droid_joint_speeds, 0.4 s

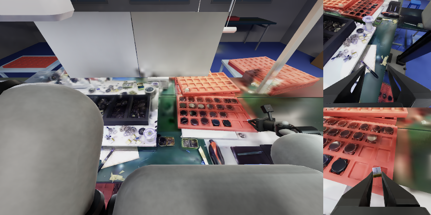R joints 20 74 11 -96 57 16 -21, 486 -493 71, 73 14 -66, 17 -98 -2, 21. L joints -37 103 -88 -91 39 -55 -45, 231 363 170, 26 -74 -61, -94 -34 1, 55. Torso joints 639. Base. Camera 65 60 635, 69 0 -72, 0 -100 0

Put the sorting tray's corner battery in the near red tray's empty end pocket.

[-0.04, -0.09, -0.01, 0.00, -0.01, 0.00, 0.13, 0.88, 0.00, 0.00, 0.00, 0.00, 0.00, 0.00, 0.00, 0.38, 0.000, 0.000, 0.000, 0.000]
